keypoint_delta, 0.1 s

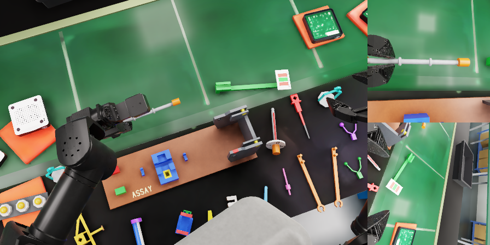R 383 899 368, -55 57 61, 76 4 65, 92. L -161 1065 331, 23 93 30, 35 21 -91, 10. Camera 1142, 0 96 29, 100 0 0

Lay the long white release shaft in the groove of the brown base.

L532492471494495525502496506
